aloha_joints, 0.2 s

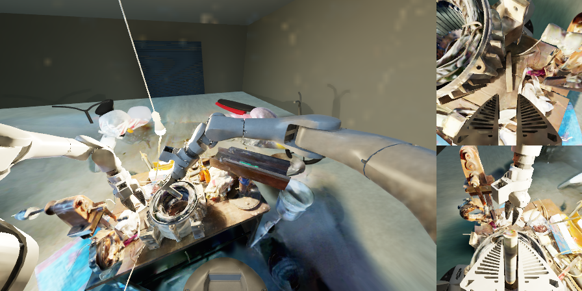R joints 31 -10 -90 -89 63 -46 23, 426 294 282, -6 65 -76, 100 8 0, 29. L joints -51 60 149 -59 3 -54 -38, 413 469 117, -12 -14 -98, -70 71 -2, 39. Base. Camera 51 27 760, 83 1 -56, 0 -100 -1
[-0.892, 1.054, 2.601, -1.025, 0.052, -0.944, -0.670, 0.32, 0.534, -0.182, -1.566, -1.554, 1.107, -0.796, 0.406, 0.24, 0.000, 0.000, 0.000]

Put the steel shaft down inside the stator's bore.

[-0.892, 1.054, 2.601, -1.025, 0.052, -0.944, -0.670, 0.33, 0.483, -0.171, -1.607, -1.515, 1.060, -0.737, 0.405, 0.00, 0.000, 0.000, 0.000]
